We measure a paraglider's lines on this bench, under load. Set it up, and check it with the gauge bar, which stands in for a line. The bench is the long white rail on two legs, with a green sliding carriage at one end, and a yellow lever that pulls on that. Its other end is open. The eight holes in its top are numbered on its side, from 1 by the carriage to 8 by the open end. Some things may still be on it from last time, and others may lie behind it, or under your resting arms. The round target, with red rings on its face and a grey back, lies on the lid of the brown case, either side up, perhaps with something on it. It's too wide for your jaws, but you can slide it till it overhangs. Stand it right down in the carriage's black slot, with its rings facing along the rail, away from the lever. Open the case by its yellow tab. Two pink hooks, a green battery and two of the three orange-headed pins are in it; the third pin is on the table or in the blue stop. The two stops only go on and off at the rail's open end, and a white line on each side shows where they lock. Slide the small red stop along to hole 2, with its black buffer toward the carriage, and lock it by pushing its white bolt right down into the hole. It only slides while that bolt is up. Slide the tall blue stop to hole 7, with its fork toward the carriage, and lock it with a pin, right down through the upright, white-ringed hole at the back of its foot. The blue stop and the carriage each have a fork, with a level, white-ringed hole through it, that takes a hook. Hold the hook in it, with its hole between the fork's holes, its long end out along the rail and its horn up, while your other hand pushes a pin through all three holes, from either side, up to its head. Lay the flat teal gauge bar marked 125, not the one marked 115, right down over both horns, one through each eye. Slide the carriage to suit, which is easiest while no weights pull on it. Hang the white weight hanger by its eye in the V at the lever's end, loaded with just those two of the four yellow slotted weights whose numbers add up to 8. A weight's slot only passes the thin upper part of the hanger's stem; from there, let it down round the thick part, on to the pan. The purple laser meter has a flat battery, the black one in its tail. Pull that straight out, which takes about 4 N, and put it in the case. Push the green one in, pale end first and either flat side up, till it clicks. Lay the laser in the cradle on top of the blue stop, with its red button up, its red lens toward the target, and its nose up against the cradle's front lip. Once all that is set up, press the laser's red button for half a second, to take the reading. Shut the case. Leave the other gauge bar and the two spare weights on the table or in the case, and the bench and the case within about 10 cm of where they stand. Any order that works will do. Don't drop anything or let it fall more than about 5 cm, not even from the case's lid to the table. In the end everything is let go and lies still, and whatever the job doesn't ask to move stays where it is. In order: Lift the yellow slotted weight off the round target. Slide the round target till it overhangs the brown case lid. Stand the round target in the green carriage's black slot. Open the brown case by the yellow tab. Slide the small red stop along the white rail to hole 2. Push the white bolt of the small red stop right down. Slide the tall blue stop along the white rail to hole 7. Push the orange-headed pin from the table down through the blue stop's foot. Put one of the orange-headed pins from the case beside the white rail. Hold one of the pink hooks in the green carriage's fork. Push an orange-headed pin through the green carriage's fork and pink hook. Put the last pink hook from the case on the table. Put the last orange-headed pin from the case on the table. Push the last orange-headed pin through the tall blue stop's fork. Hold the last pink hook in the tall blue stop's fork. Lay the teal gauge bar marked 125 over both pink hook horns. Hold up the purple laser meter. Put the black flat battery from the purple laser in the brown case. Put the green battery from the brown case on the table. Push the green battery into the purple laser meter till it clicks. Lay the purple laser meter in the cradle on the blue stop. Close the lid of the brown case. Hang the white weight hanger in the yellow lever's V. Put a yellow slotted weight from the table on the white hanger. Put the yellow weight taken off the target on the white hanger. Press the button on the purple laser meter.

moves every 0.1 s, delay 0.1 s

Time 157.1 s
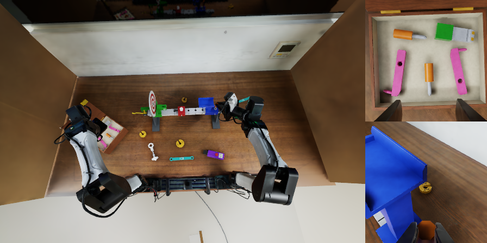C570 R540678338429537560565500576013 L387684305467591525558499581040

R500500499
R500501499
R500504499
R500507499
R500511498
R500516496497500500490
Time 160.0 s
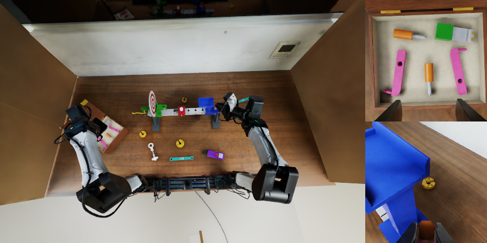C570 R540679337429540557563502577013 L387684305467591525558499581040

R502498500
R502498500
R502498500
R501498500
R500497500
R500498499
R500497499
R500498499
R500497499
R500497499
R500498499
R500498500
R500498500
R499498500
R499498500
R500498500
R499498500
R499498500
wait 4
R500495500
R501492500
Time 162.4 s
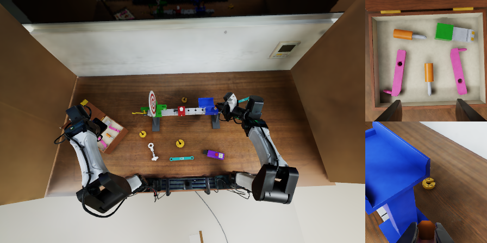C570 R540678337428540557563502578013 L387684305467591525558499581040

R501494500502501501490
R501498501503501501490
R502502502
R502507500
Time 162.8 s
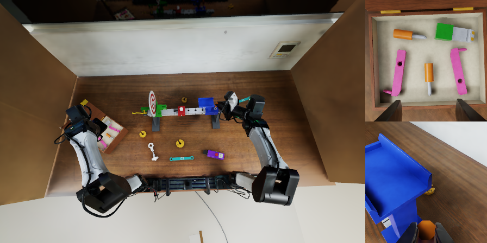C570 R539675337428537558562500578013 L387684305467591525558499581040

R502509499
R502509500
R502509499
R502509499
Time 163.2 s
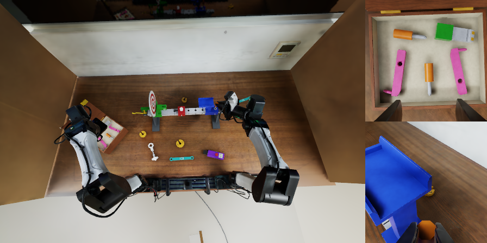C570 R539675337427537558563500578013 L387684305467591525558499581040

R502507500
R502504501
R502503501
R502503501
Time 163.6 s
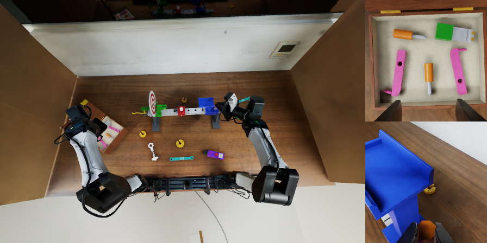C570 R540677337428538558563501578013 L387684305467591525558499581040

R501502501
hold
hold
hold
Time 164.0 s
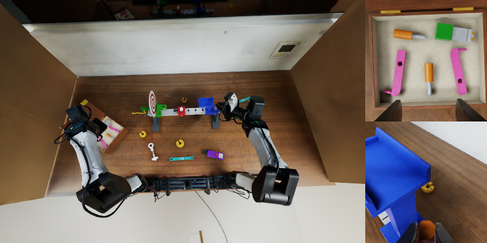C570 R540677337428538559564501577013 L387684305467591525558499581040

hold
R500502500
R500503500
R500504501
R500504501
R500505501
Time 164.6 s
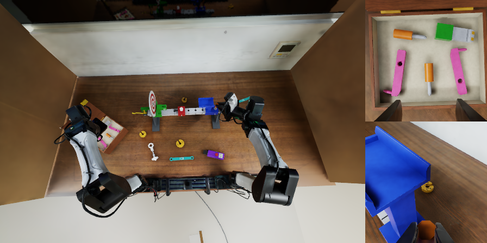C570 R540677337428538559564500577013 L387684305467591525558499581040

R500507501
R500507501
R500508501
R500507501
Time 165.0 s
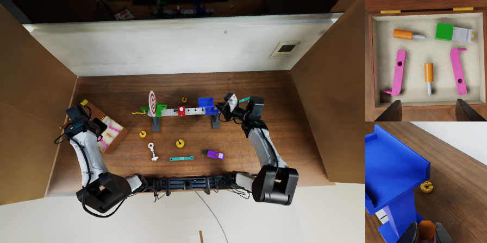C570 R540678337428537559564500577013 L387684305467591525558499581040

R500506501
R500505501
R500504501
R500504501
R500504501
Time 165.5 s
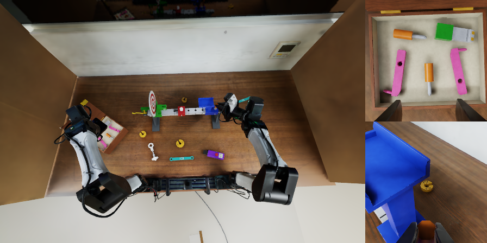C570 R540679337428538559564500577013 L387684305467591525558499581040

R500503500
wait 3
R500502500
R500504500
R501504500
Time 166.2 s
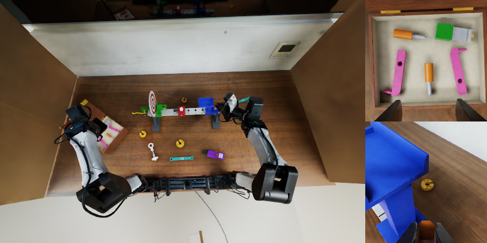C570 R540680338428538559564501577013 L387684305467591525558499581040

R502503500
R504501500
R505500500
R506500500
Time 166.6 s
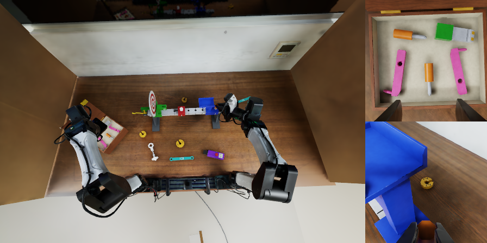C570 R541681338429538559564502577013 L387684305467591525558499581040

R506500500
R504500500
R502499500
R500498500
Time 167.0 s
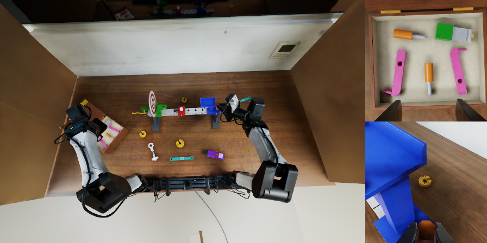C570 R543681338429538559564502577013 L387684305467591525558499581040

R500497500
R500497500
R500497500
R500497500
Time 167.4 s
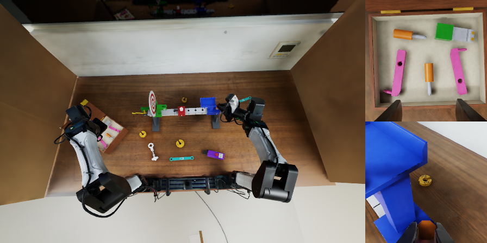C570 R543682338429538559564502577013 L387684305467591525558499581040

R500497500
R500496501
R500497501
R500497501
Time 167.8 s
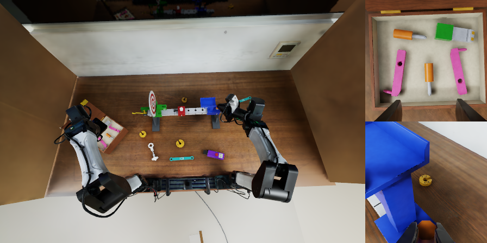C570 R543681337428538558564501577013 L387684305467591525558499581040

R500497501
R500497501
R500497501
R500497501
R500498501
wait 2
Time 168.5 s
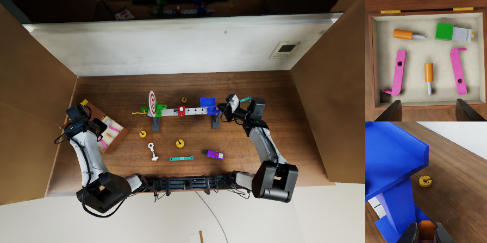C570 R543681338428538558564501577013 L387684305467591525558499581040

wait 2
R500501500
R500502500
R500504500
R500506500
R500508500
R500510499
R500512499
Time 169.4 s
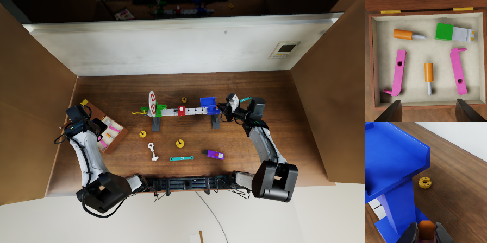C570 R543681338428537558563501578013 L387684305467591525558499581040

R500513499
R500500500500500500490
hold
hold
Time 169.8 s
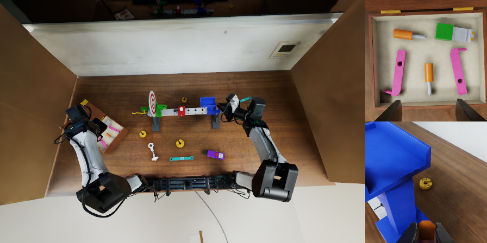C570 R543681338427536558563501578013 L387684305467591525558499581040

hold
hold
R499500500500500500514
R500500500500500500507
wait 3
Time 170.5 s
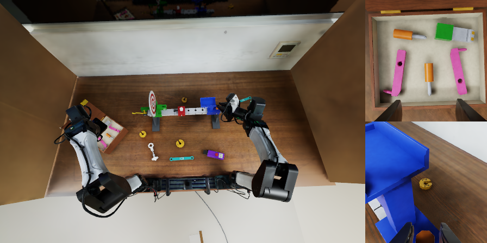C570 R543680338427536558563501578020 L387684305467591525558499581040

hold
R500499499500500500508 L498501500499505501500
R501497499500500500508 L496503500497509502500
R508489493500500500508 L492506500493520503500
R514480488 L488510500490529503500
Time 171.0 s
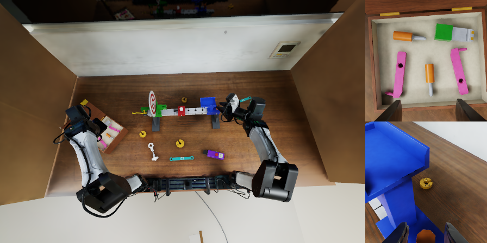C570 R543681337427538557563504577029 L386684305467591526564501577040

R527471477503504495500 L485513501488536504495
R534464469506507491500 L485512504488540504495
R538463466507514483500 L485509506488542505495
R539467467506519476500 L484506507489543506500
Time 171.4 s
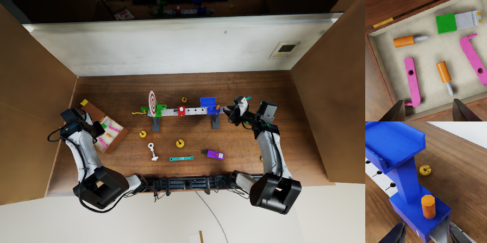C570 R553673327435544562571504571031 L382689304474594523586511550034

R541473468503524472500 L484505506489543506500
R545478469501528470500 L484506505489543505500
R548481469499531470500 L485507505488543505500
R551483468497532470500 L485508505488543505500
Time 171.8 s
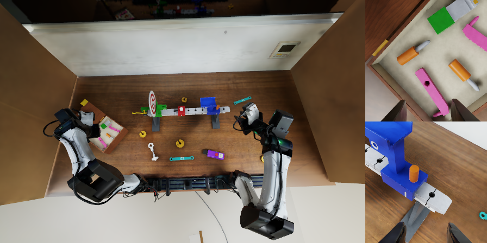C570 R563664315466558574584483552031 L377692304480596521598518510033

R553482467496533470500 L485507504488543505500
R554481466496534470500 L484507503489543505500
R546485472497529475500 L483508503489543504500
R537488477498523480500 L483510503489543504500
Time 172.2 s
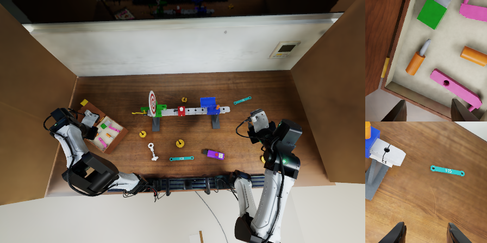C570 R575659305502565576588463530031 L373694305484597517594520473033

R524492486499516488500 L483518505490539504500
R515498492498510494500 L484525505491535503500
R508499496500506497500 L487524505494524502500
R504498498500503498500 L489520505497514502500
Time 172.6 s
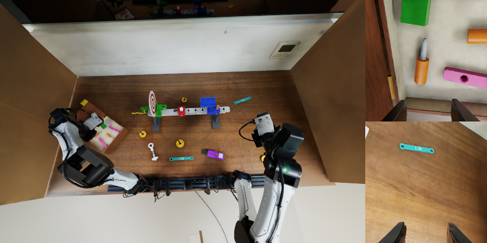C570 R582657300521565573586452518031 L368702306488599512575517436033

R502499498 L492510503499507502500
R501499499 L496507500499503501500
L498507498
L499507497
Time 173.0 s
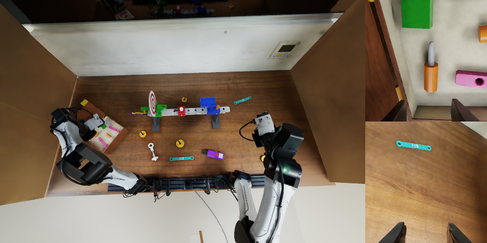C570 R582657300523565573586451516031 L367703308486598514571520433033

L499507497
L499507497
L500507497
L500506497
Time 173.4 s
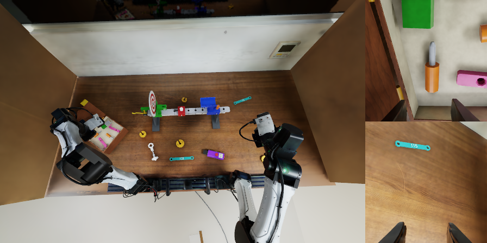C570 R582656300523564573586451516031 L367704308486598513571519432033

L500504497
L500502498
hold
hold
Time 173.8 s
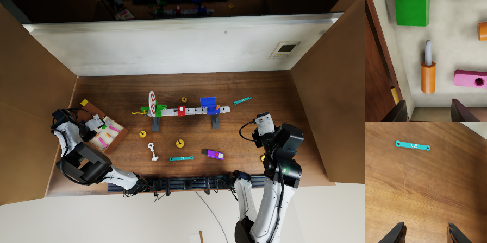C570 R582656300523564573586451516031 L367705307487598512571518432033

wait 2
L498510501
L496517501500501500500
L497520499
L499518498
L499514500
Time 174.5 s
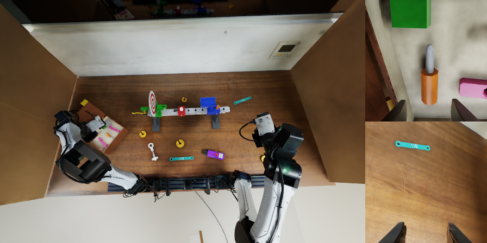C570 R582656300523564573586451516031 L365710307486598512571518432033

L499511501
L500507501
L500507500
L499507501
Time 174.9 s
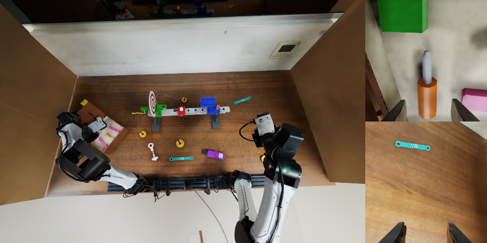C570 R582656300523564573586451516031 L365713307486598512571518432033

L499508501
L500509501
L500507500
L500504500
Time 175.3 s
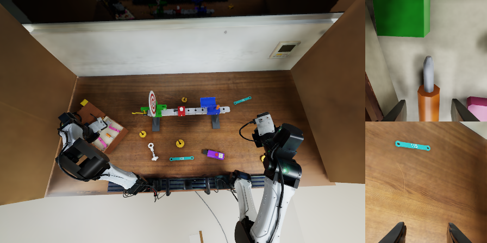C570 R582656300523564573586451516031 L364715308486598512571518432033

L501504500
L501504500
L501504500
L500504500
L501504500
L501504500
L501504500
L501507500500501499487
L500509500500501499487
L501508500500501499493
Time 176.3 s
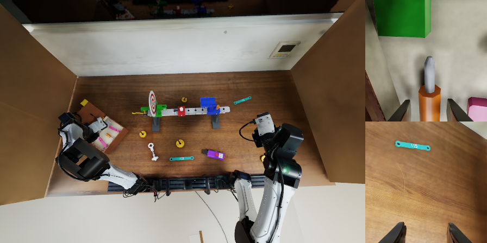C570 R582656300523564573586451516031 L364716308486598513570519431021

L502508499
L502508499
L502508499
L502508499
L502508499
L502508499
L502508499
L502508499499500498486
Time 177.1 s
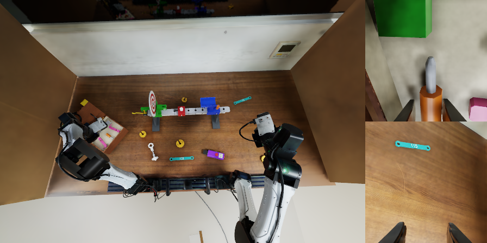C570 R582656300523564573586451516031 L364716308486598513570519431021

L502508499499500498486
L502507499499500498492
L502507499499500498493
L502507499499500498493
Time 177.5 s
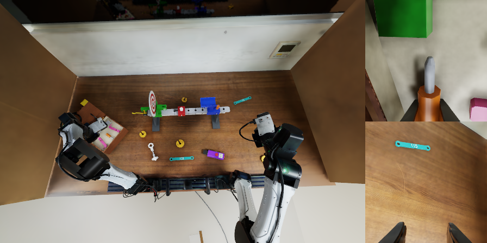C570 R582656300523564573586451516031 L364716308485598513570520431014

L502507499
L502507499
L502507499
L502507499
L502507499
L502507499
L502507499
L502507499
L502501499
L502494499
L505479499
L508464500
L528461500501503501490
